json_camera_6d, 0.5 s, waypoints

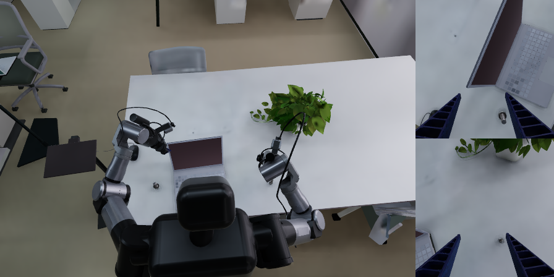R 318 104 1203, 17 -11 98, 96 25 -14, 72. L -214 33 1224, 38 20 90, 53 75 -39, 72. Camera 1334, -3 -53 -85
{"right": {"position": [0.318, 0.104, 1.203], "rotation": [0.231, -0.962, -0.144, 0.958, 0.251, -0.141], "gripper": 0.072}, "left": {"position": [-0.214, 0.033, 1.224], "rotation": [0.757, -0.628, -0.182, 0.530, 0.752, -0.391], "gripper": 0.072}}

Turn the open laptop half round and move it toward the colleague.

{"right": {"position": [0.299, 0.059, 1.166], "rotation": [0.322, -0.933, -0.157, 0.918, 0.349, -0.190], "gripper": 0.073}, "left": {"position": [-0.179, -0.003, 1.251], "rotation": [0.874, -0.430, -0.225, 0.295, 0.838, -0.459], "gripper": 0.072}}
